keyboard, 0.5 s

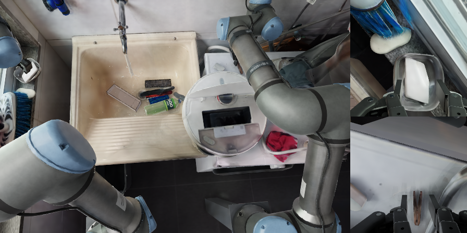R 341 962 546, -1 95 -33, 95 11 30, 30. L -545 794 414, -20 98 -6, -83 -13 54, 47. Camera 980, 4 96 27, 100 -4 0

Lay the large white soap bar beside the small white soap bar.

R> r1 x30
